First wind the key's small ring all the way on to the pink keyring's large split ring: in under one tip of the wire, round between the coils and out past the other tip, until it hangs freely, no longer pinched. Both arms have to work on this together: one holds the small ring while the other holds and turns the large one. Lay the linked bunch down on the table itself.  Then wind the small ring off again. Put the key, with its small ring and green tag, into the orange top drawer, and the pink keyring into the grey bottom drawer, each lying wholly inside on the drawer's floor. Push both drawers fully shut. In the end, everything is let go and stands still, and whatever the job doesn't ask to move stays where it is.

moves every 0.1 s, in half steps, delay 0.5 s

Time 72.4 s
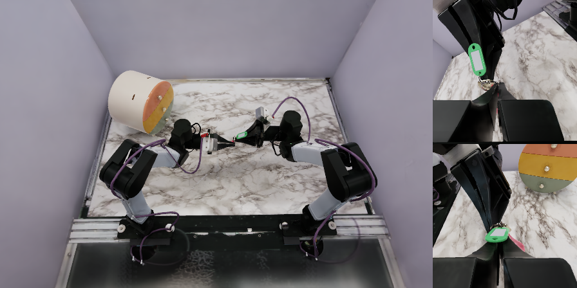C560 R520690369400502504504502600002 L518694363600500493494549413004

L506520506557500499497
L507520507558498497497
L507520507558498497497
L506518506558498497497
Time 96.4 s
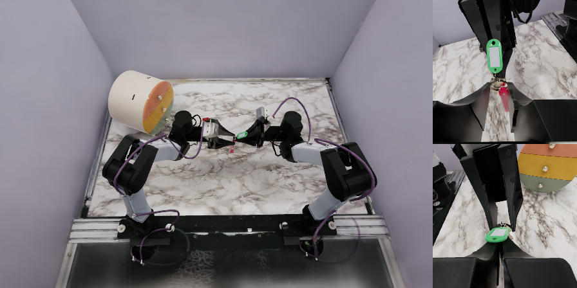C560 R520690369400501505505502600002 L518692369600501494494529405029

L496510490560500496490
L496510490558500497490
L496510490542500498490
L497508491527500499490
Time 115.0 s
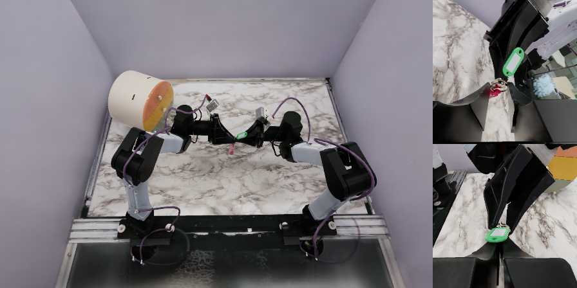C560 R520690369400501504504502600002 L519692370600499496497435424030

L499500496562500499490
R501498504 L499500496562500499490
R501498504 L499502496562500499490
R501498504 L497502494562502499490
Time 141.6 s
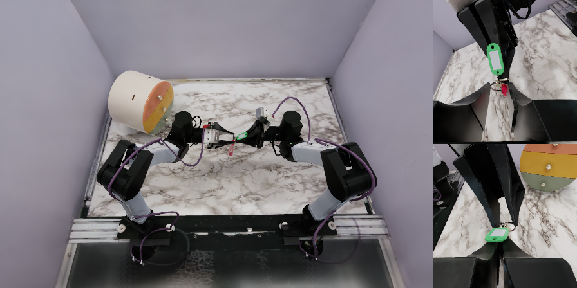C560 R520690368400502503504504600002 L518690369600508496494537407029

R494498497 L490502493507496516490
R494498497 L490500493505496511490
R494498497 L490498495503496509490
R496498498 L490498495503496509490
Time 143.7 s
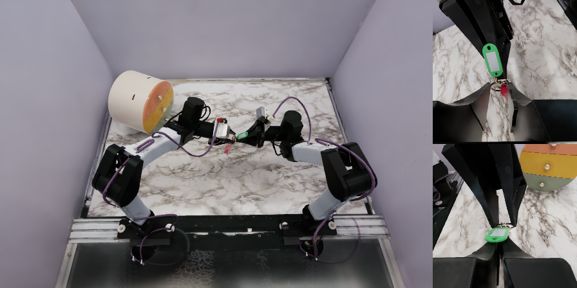C560 R521690369400502504504504600002 L519690369596529495485533407029

R492496497 L500500486510502505490
R493496496 L500498486508502503490
R493496496 L500498486507502504490
R493498496 L500500486507502504490
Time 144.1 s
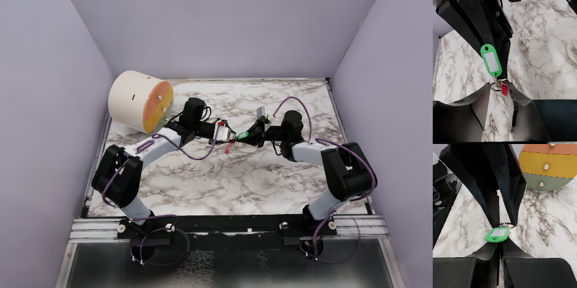C560 R521690369400502504504504600002 L519690369595530496483541410029

R492498497 L500498486507502504490
R493498496 L502498487507500504490
R493496496 L500498486506500503490
R492496497 L500500486506500503490
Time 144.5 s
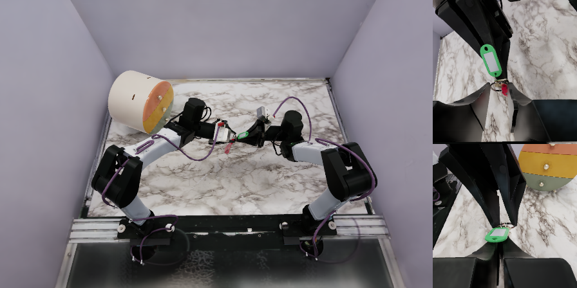C560 R521690369400502504504504600002 L519690369595530496483542411029

R493496496 L500498486506500503490
R492496497 L496498490493498504490
R493498496 L492498494480494505490
R492496497 L492498494479492507490
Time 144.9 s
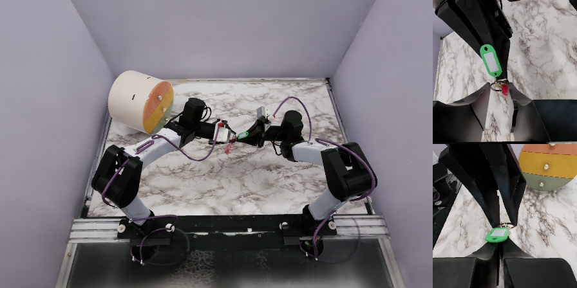C560 R521690369400502504504504600002 L519690369595530496483542411029

R492498497 L490496495464488506490
R493496498 L489496500456486506490
R493496498 L489496503446482507490
R494496500 L490496504442482506490
R494496500 L490496504449484504490
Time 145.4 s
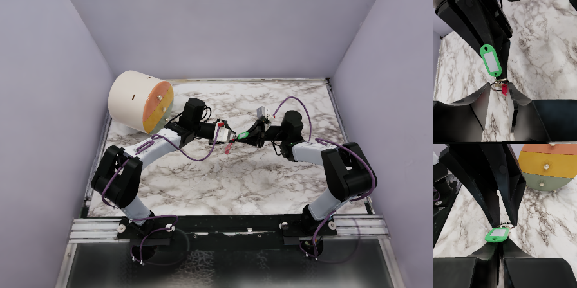C560 R521690369400502504504504600002 L519690369595530496483540410029

R494498500 L490496504457486505490
R494498500 L490498504470490503490
R494496500 L490498504480492502490
R494498500 L490498504486496502490
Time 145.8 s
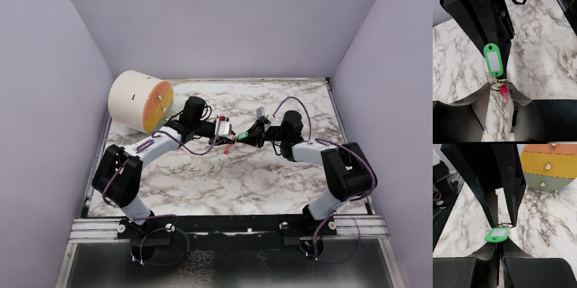C560 R521690368400502503503504600002 L519690368595531496489521403029

R496498501 L491498505491496503490
R496498501 L491498505493498501490
R497498500 L491498505494498503490
R497496500 L491498505494498503490
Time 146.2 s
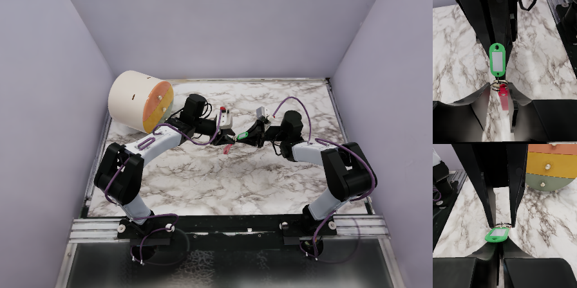C560 R521690368400502503503504600002 L519690368595531496493507400029

R497498500 L491498505
R497498500 L491498505
R497498500 L491498505
R497496500 L491498505
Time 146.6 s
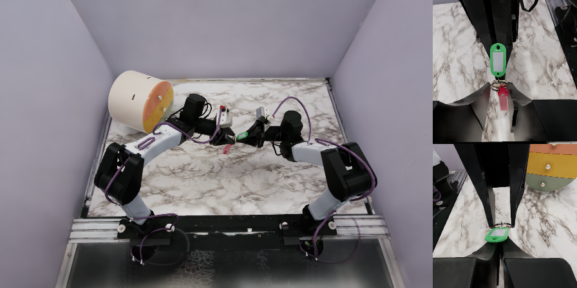C560 R521690368400502504504504600002 L519690368595531496494505400029

R497496500 L491498505
L491498505
L494496503496498507490
L497494503497498514490
L500494500501500518490
L501494499508500523490
L500498497524506519490
L500500494536510512490
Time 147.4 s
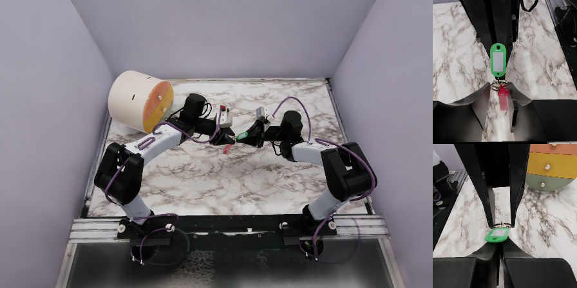C560 R520690368400502504504504600002 L519690368595531496494504400029

L499502496532510508490
L499502496525506506490
L499502496518504508490
L499502496514502506490
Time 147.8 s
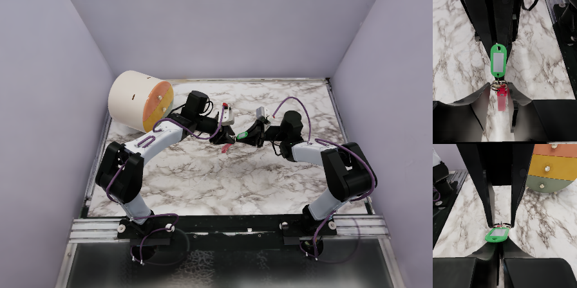C560 R520690368400501503503503600002 L519689368593537495493503400029

L499502493513500507490
L499502493511500506490
L499500493511500506490
L499500493511500506490
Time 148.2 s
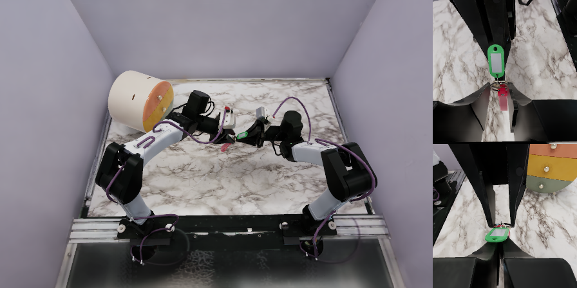C560 R520690369400501504504502600002 L519689368592539494489511401029

L499502493508500506490
L499502493508500506490
L499502493508500506490
L499500493508500506490
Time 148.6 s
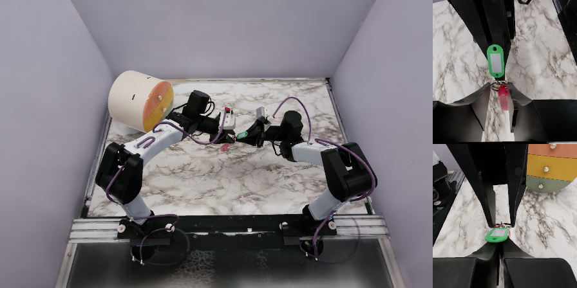C560 R520690369400501504504502600002 L519689368592539494489513401029

L499502493508500506490
L499502490521504505490
L499502487531510504490
L496504484542514504490
L498504483549518503490
L496504482552520503490
L496506482552522503490
L496506482540518504490
L499506482527514505490
L499506482515508505490
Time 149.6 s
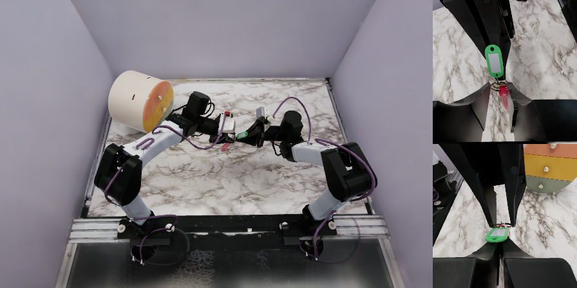C560 R520690369400501504504502600002 L519689368592539496485526405029

L499504482510506505490
L498504483508504506490
L499504482507504504490
L499504482506504506490
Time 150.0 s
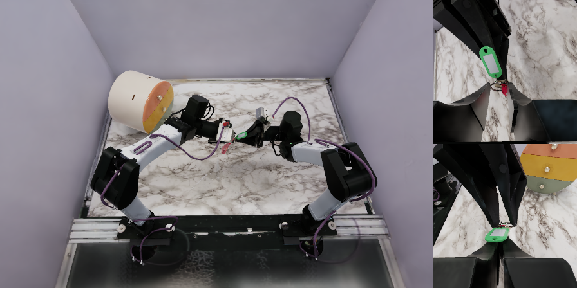C560 R520690368400501504504502600002 L519689368592540497478543412029

L499504482506504506490
L499504482506504506490
L499504482506504506490
L499504482504504504490
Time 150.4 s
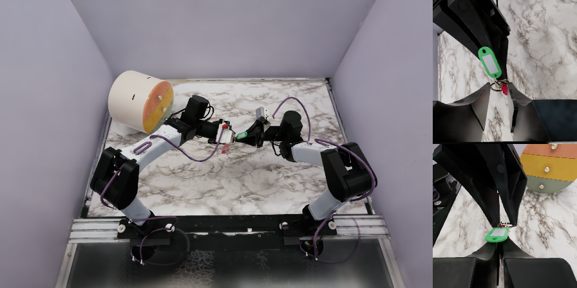C560 R520690368400501504504502600002 L519689368592540497477545413029

L498504483504504504490
L499504482504504504490
L500504486490496507490
L500502489476490506490
L500502492460484507490
L502500496449480507490
L503498497443478507490
L501498499442478506490
L501498499442478506490
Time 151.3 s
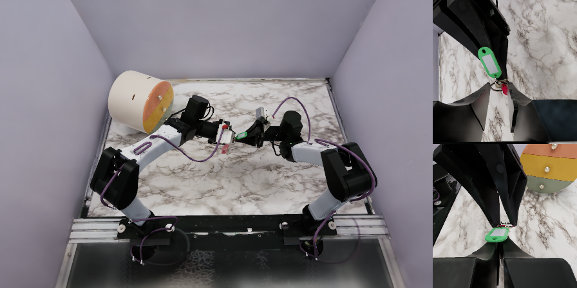C560 R520690368400501504504502600002 L519689368592540497478544413029

L501498499440476504490
L501498499448480503490
R497502497 L503498497456482503490
R497502497 L504498496469490502490
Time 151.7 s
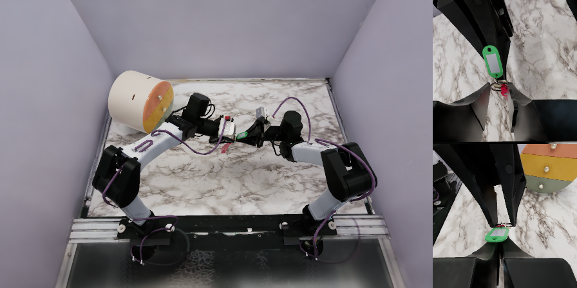C560 R520690369400501504504502600002 L519689368591541497487523404029

R499500496 L507498496479494501490
L507498496487498501490
L504498496490500501490
R497500494 L504498499
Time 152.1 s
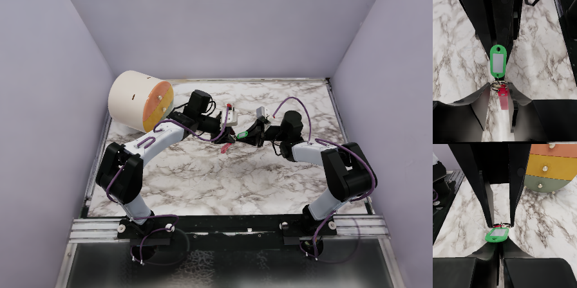C560 R521690369400502505505502600002 L519689369591541497497501400029

R497500494 L503498497
R497500494 L503498497
R497500494 L503498497
R497500494 L503498497
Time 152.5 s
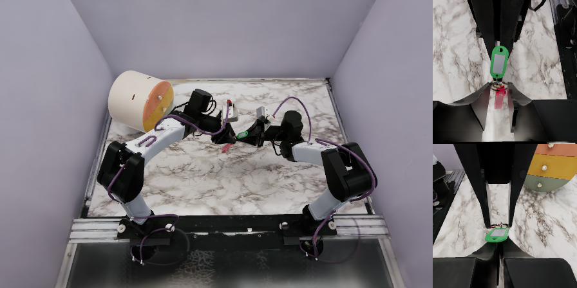C560 R521690369400502506506503600002 L520689369591541497500493400029

R497500494 L503498497
R497500494 L503498497
R497500494 L503498497
R497500494 L503498497
R497500494 L503498497
R497500494 L503498497
R497500494 L503498494511508500490
R497500494 L503498492527514499490
R499500493 L502500490541520500490
R499500493 L500500486551526499490
R497500491 L499502484558528497490
R497500491500494500499 L499502484562528499490
R496500490500494500499 L498502483562530499490
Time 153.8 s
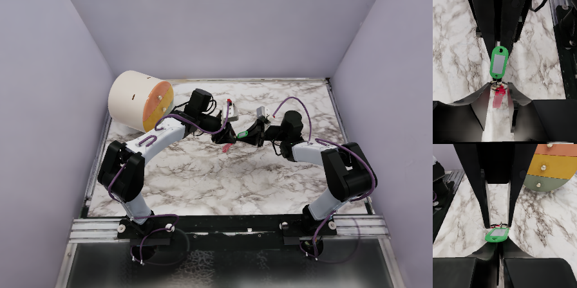C560 R521690370400502506506503600002 L520689369591541497500494400029

R497500491500494500499 L499502482561530500490
R497500491 L498504483562528502490
R499500490 L499504484564528500490
R499500490500494500499 L499502484548522501490
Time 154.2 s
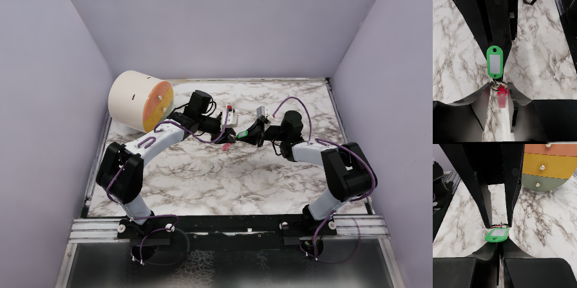C560 R521690370400502507507502600002 L520689369591540497490515402029

R499500490500494500499 L499502487532516502490
R499500490500494500499 L500500489520510503490
R497500489500494500499 L500500489514506503490
R497500489500492500499 L500500489511504503490
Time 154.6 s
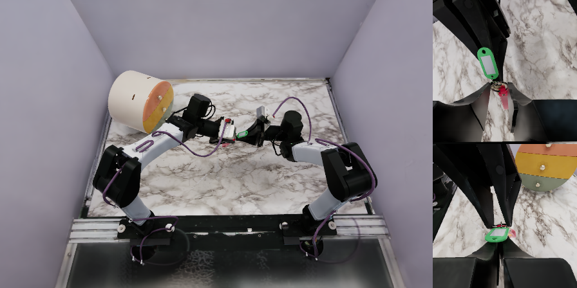C560 R521690370400502507507502600002 L519690368591540496479540411029

R497500489500492500499 L500500489510504502490
R497500489500494500499 L500500489508504503490
R497500489500494500499 L500500489508504503490
R497500489500494500499 L500500489508504503490
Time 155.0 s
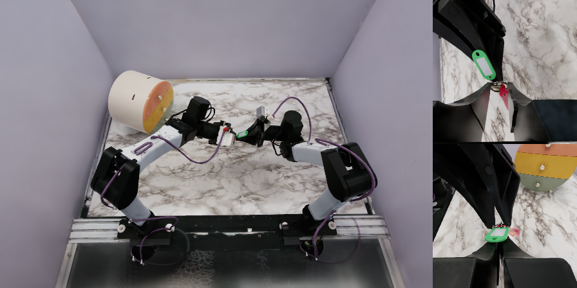C560 R521690370400502507507502600002 L519690368591541496475548416029

R499500490500494500499 L500500489508504503490
R499500490500494500499 L500500489508504503490
R497500489500494500499 L500500489508504503490
R497500489500492500499 L500500489508504503490
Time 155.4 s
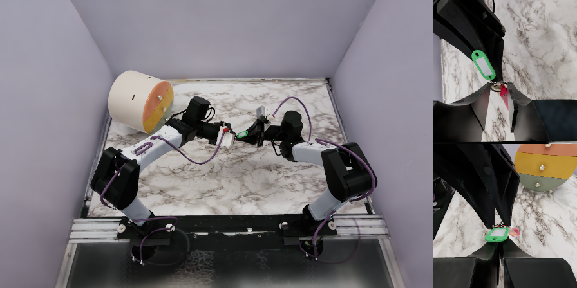C560 R521690370400502507507502600002 L519690368591541496474549417029

R497500489500492500499 L499502490507504502490
R499500490500494500499 L496502493507502502490
R497500489500492500499 L497502494507502502518
R497500489500492500499 L494504494507502502518
R497500489500492500499 L494504494506502503515
R498500483499490501499 L487502510508498503500
R496500484499490501499 L477498511503496503500
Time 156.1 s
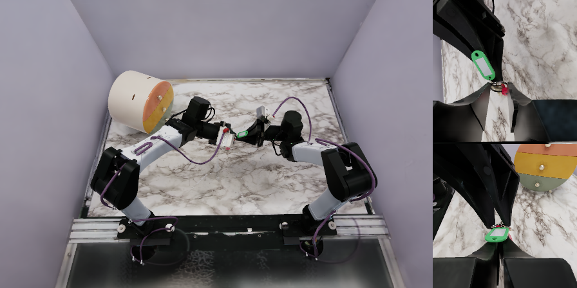C560 R521690370400502507507502600002 L519690368591541496474549417029

R496500484499490501499 L469494510497492506500
R498500486499490501499 L457490513489488505500
R499500487497492500499 L451486516481484507500
R499502493 L447486520477480508500
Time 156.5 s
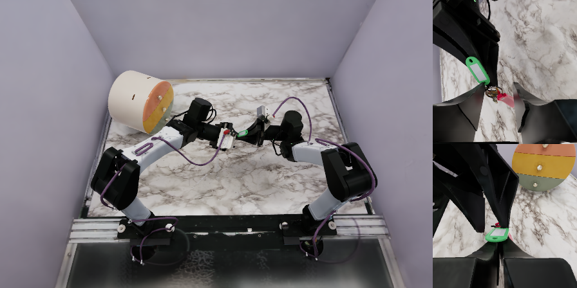C560 R521690371400502509509502600002 L520690366591540493472549417046

R501504499 L451488527481478509500
R504504502 L451490533484476509500
R504506504 L448490535486474511500
R506506506496504498499 L444490540484472512500
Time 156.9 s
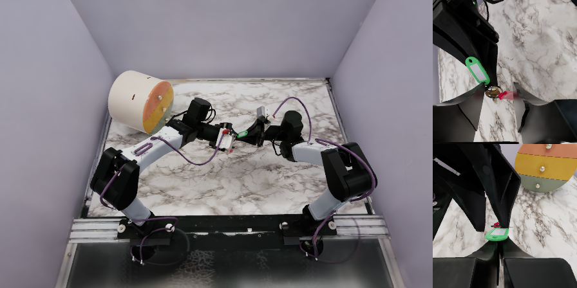C560 R520689369400501505505501600002 L520689364592539490471546416046

R505506509496506498499 L442490544483470514500
R505506509496506498499 L442492544483470514500
R504506507 L446498545490470515500
R503506500 L455496548501474513500
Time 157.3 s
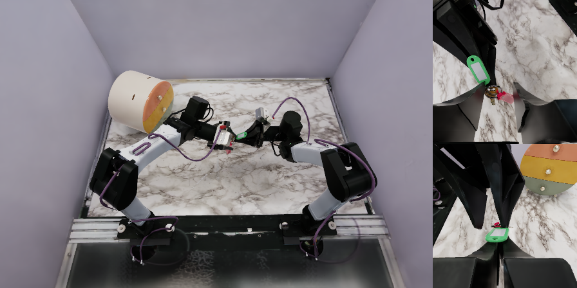C560 R519689368400501502502500600002 L518688362592537486472536411046

R496508487496494498499 L462490556512476510500
R495508486496492498499 L464488561517476509500
R495508486496492498499 L467486564518476508500
R496506487499494499499 L467486567521476508500
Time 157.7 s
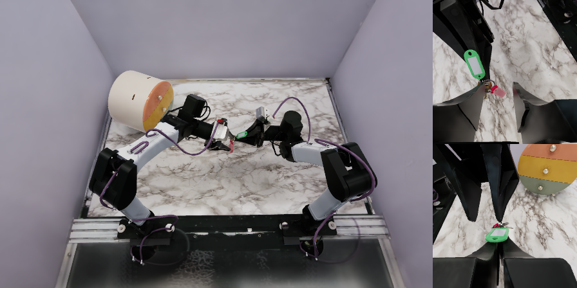C560 R521689370400501507507500600002 L515688360591537483474522406046

R496504490 L470486561521478508500
R497502491 L479492548518482508500
R499502493 L488498531517486509500
R497500494 L492502521513490507500
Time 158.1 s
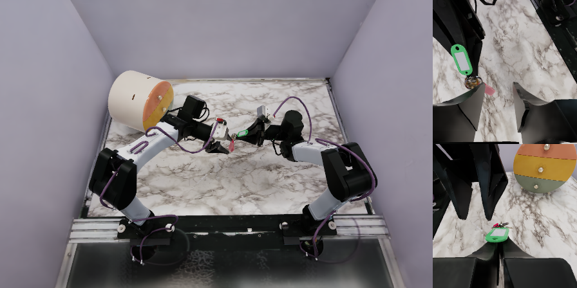C560 R521689371400501507507501600002 L514689359591537482474518405046

R499500496 L495502515511494506500
L497504511507496504500
L498504507
hold
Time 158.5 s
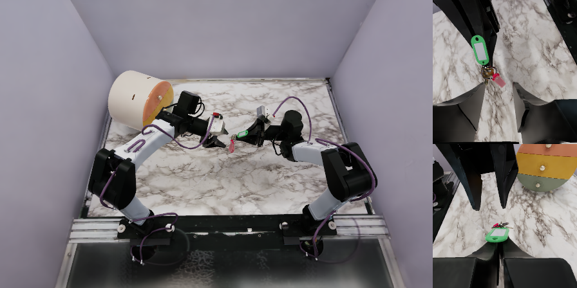C560 R521690370400502506506503600002 L511687365592539490481521404046

hold
hold
hold
hold
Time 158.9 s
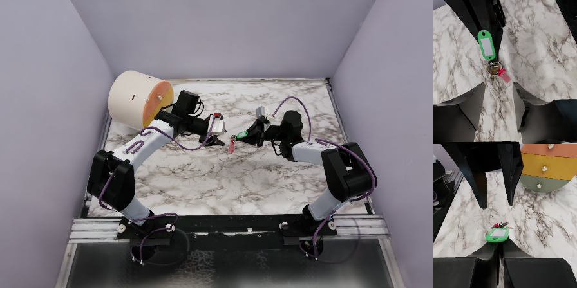C560 R520690370400502505505502600002 L510687367591542495483525405046

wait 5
L473496489494494500500
L445492483489488503500
L433492478487486504500
R486506497499500487499 L416502464480484508500
R472508494498500474499 L414518450473484509500
R466508493498500469499 L422532447469486510500
R462504500500502465499 L420532441469486510500
